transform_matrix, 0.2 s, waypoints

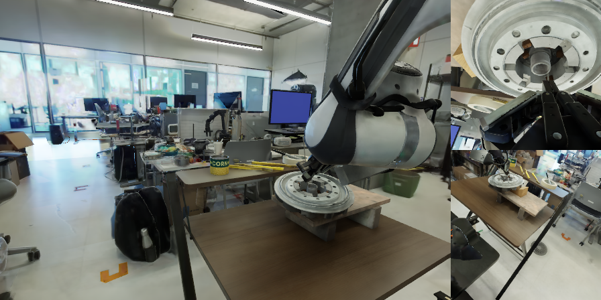R 686 78 164, 63 -16 -76, 3 98 -18, 3. Camera 243 530 358, 89 -40 -20, -40 -91 2
matrix: -0.774 0.029 0.632 0.686 -0.091 0.983 -0.156 0.078 -0.626 -0.179 -0.759 0.164; gripper: 0.003

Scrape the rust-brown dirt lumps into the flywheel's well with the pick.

matrix: -0.774 0.054 0.631 0.683 -0.069 0.983 -0.168 0.084 -0.629 -0.174 -0.757 0.170; gripper: 0.000
